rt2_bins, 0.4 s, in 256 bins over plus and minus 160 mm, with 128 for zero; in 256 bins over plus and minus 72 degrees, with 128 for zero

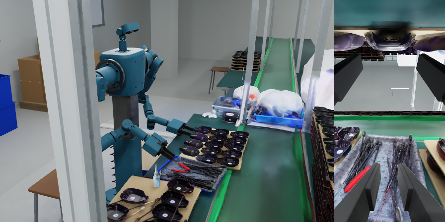R 376 -223 116, 86 1 -51, 1 -100 0, 22. L 343 277 46, 98 -1 -21, 1 100 0, 72. Camera 850 -1618 913, -32 88 -34, 94 34 0

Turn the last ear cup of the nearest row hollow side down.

0 128 128 128 128 128 128 178 122 133 139 95 129 135 0
